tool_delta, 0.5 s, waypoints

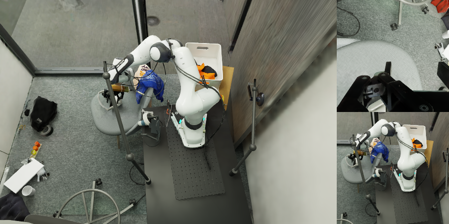R -415 1485 837, -27 81 -52, -92 -39 -12, 66. Camera 1586, 0 89 45, 100 0 0

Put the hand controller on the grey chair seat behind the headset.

R620440457531535437499
